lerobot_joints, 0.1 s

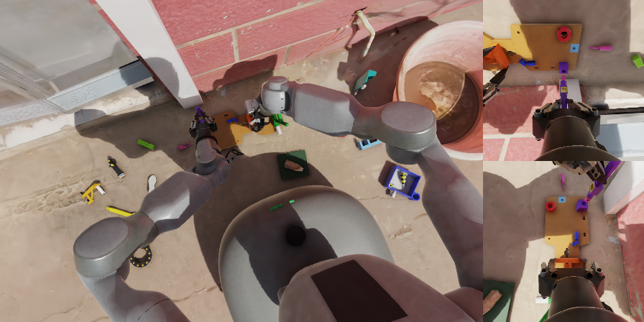R joints -4 81 -68 42 22 -23 -42, 505 6 34, 1 27 -96, 100 -2 0, 60. L joints 4 -55 83 -79 80 16 43, 575 169 118, 73 -2 -68, 2 100 0, 15. Camera 312 99 1142, 5 -2 -100, -32 -95 0
{"right_j1.pos": -4.3, "right_j2.pos": 81.0, "right_j3.pos": -68.4, "right_j4.pos": 41.6, "right_j5.pos": 21.6, "right_j6.pos": -23.2, "right_j7.pos": -41.7, "right_grip.pos": 62, "left_j1.pos": 3.6, "left_j2.pos": -55.3, "left_j3.pos": 82.7, "left_j4.pos": -78.7, "left_j5.pos": 80.0, "left_j6.pos": 16.3, "left_j7.pos": 42.7, "left_grip.pos": 16}

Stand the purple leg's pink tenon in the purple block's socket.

{"right_j1.pos": -4.3, "right_j2.pos": 81.0, "right_j3.pos": -68.4, "right_j4.pos": 41.6, "right_j5.pos": 21.6, "right_j6.pos": -23.2, "right_j7.pos": -41.7, "right_grip.pos": 19, "left_j1.pos": 4.0, "left_j2.pos": -55.5, "left_j3.pos": 82.8, "left_j4.pos": -78.2, "left_j5.pos": 80.2, "left_j6.pos": 16.4, "left_j7.pos": 42.4, "left_grip.pos": 0}
